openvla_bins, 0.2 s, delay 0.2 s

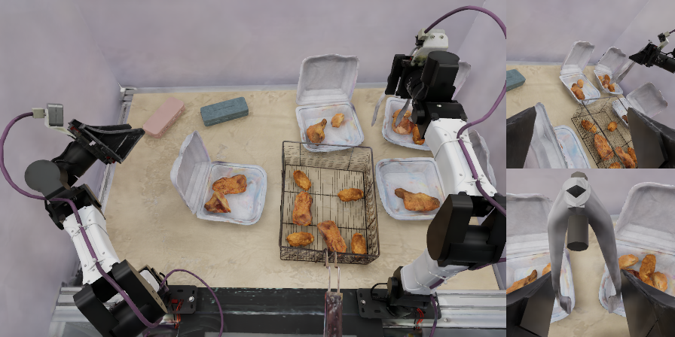R 384 -232 905, 6 -64 76, 100 3 -4, 61. L -268 -85 769, 60 -76 25, 57 19 -80, 87. Camera 986, -5 -50 -87

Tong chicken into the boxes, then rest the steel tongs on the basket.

111 138 122 128 123 118 168 128 128 128 128 128 128 255
